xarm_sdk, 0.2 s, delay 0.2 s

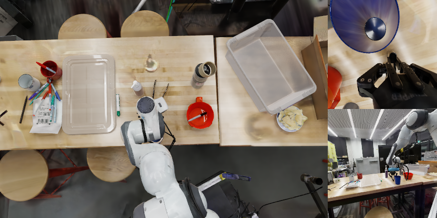R 514 -99 29, -4 0 -100, 74 67 -3, 22. Camera 349 -83 1401, 12 -7 -99, -50 -86 0
arm.set_servo_cartesian([514.0, -99.5, 28.5, -178.5, -1.5, 132.0])
arm.set_gripper_position(210)

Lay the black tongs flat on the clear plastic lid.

arm.set_servo_cartesian([516.8, -101.9, 20.8, -179.6, -1.3, 131.7])
arm.set_gripper_position(0)
